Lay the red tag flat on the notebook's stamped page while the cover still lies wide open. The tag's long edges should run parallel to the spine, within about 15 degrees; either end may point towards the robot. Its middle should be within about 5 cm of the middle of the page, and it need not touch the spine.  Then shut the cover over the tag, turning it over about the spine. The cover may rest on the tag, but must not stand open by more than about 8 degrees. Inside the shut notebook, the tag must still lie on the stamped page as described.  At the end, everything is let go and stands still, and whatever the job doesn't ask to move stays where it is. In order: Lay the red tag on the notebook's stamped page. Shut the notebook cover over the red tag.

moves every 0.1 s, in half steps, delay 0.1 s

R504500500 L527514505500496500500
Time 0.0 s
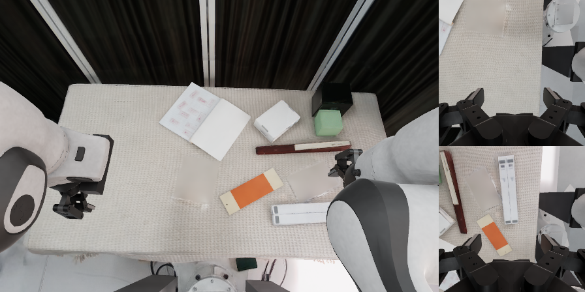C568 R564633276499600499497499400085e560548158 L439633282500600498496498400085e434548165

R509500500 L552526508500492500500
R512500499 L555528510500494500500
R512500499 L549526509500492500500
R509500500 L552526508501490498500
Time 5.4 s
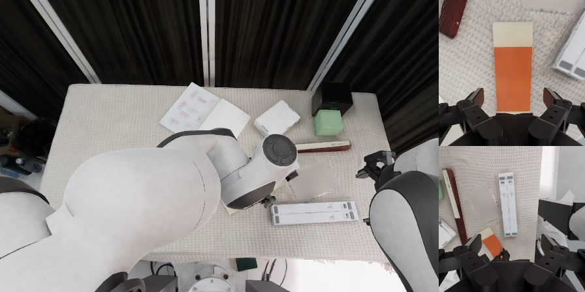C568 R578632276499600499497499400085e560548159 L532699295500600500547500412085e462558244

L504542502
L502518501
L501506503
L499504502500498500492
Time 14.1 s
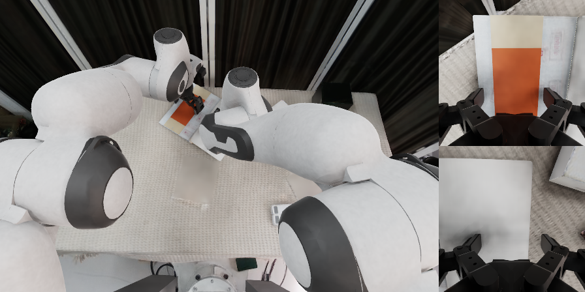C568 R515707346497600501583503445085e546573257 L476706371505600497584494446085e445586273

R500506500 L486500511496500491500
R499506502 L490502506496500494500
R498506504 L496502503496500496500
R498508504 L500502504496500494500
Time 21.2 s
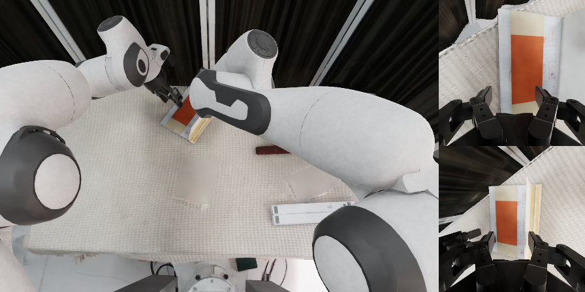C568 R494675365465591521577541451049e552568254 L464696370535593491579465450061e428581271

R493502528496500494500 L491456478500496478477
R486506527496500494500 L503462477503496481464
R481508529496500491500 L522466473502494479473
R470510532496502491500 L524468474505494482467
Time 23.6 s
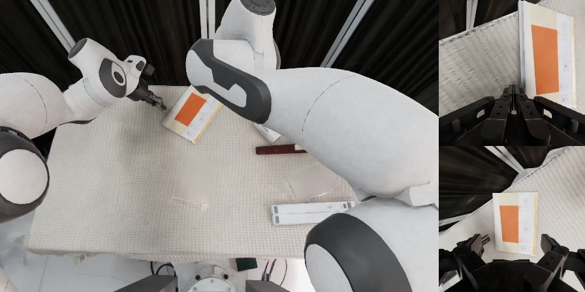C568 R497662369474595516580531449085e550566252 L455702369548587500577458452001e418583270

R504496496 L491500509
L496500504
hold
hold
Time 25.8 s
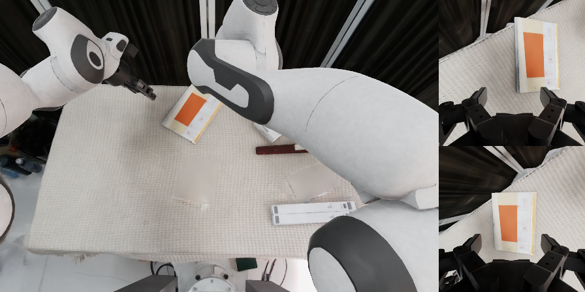C568 R498661368474595516580531449085e551565251 L446677367540592505580468449081e421565258

L498494499
L499504497
hold
hold
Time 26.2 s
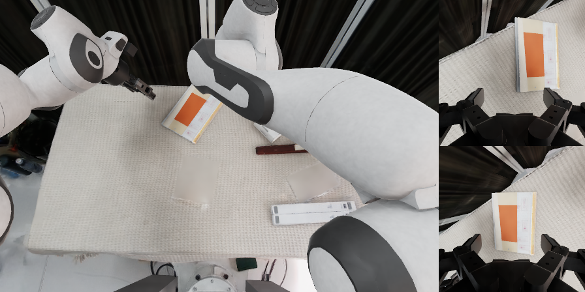C568 R498661368474595516580531449085e551565251 L445676367539592505580469449085e421565257

hold
hold
hold
hold
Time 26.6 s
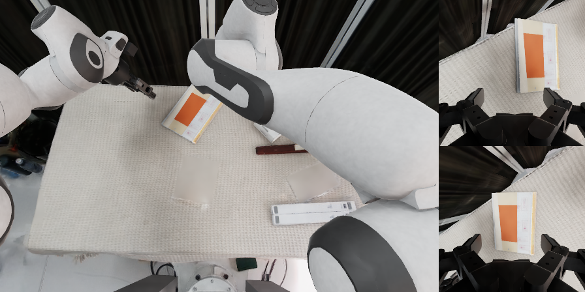C568 R498661368474595516580531449085e551565251 L445676367539592506580469449085e421565257

hold
hold
hold
hold
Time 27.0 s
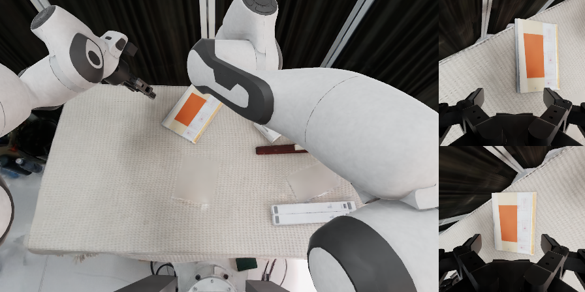C568 R498661368474595516580531449085e551565251 L445676367539592506580469449085e421565257

hold
hold
hold
hold
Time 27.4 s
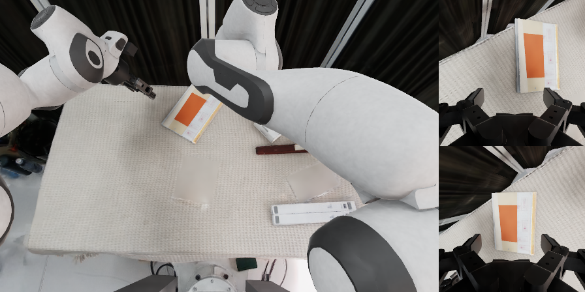C568 R498661368474595516580531449085e551565251 L445676367539592506580469449085e421565257

hold
hold
hold
hold
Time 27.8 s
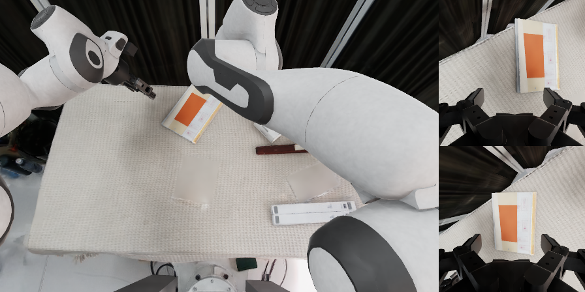C568 R498661368474595516580531449085e551565251 L445676367539592506580469449085e421565257

done
